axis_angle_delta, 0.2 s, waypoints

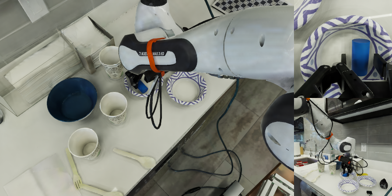R 640 -14 33, -1 16 -99, 0 99 16, 47. Camera 277 239 759, 36 -28 -89, -62 -79 0

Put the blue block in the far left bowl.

position: -0.1 0.2 -1.1; rotation: -0.71 -0.69 0.11 0.5; gripper: 4.6
